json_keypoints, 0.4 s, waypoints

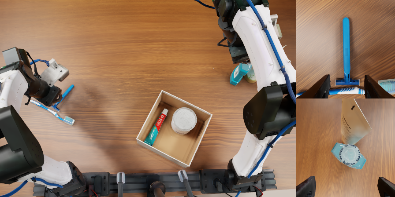R 374 -282 212, 4 -52 -85, -100 -6 -1, 68. L 295 338 71, 17 -12 -98, -56 -83 1, 41. Camera 3 22 890, 31 -1 -95, -3 -100 0
{"right": {"points": [369.9, -219.7, 314.5, 418.5, -279.7, 212.5, 330.4, -285.2, 212.0]}, "left": {"points": [275.4, 352.8, 188.1, 278.3, 313.0, 71.0, 312.2, 363.3, 70.4]}}

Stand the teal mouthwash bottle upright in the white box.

{"right": {"points": [363.4, -256.8, 260.8, 406.5, -318.5, 157.4, 318.5, -322.1, 160.4]}, "left": {"points": [275.3, 352.9, 188.1, 278.2, 312.9, 71.0, 312.3, 363.3, 70.4]}}
